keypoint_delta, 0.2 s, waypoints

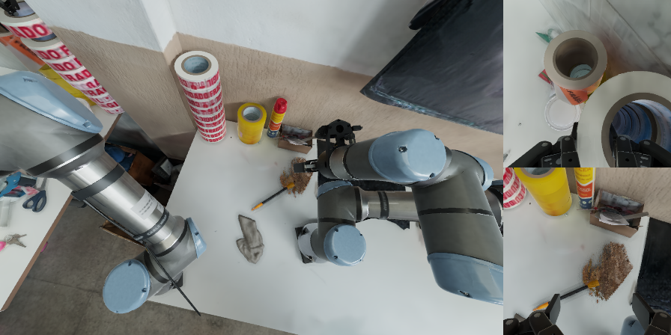R 225 481 208, -5 94 34, 99 0 15, 87. L -714 341 598, -24 94 25, 72 0 69, 37. Camera 751, 6 92 38, 100 -7 0

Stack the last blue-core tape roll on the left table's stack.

R500500500504500500495500499 L500502500472499474526499526
